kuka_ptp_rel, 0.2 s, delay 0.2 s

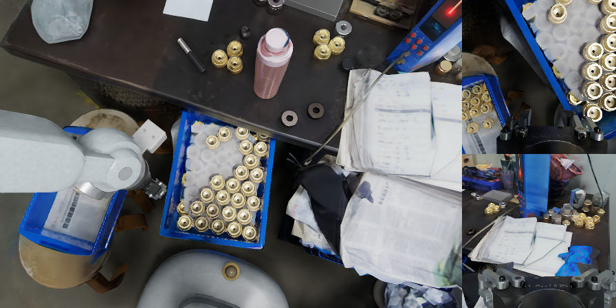R joints -129 29 104 112 63 -34 -33, 416 -466 526, 77 27 -59, 34 -94 2, 101. L joints 112 51 -45 -121 -141 24 -26, 317 251 291, 0 1 -100, -33 -94 -1, 49. Camera 270 39 1062, 22 7 -97, 30 -95 0

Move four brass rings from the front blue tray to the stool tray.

L: PTP_REL {A1 5.13, A2 5.86, A3 -4.53, A4 3.21, A5 -4.50, A6 -2.93, A7 -1.91}
L: GRIP(49.0)
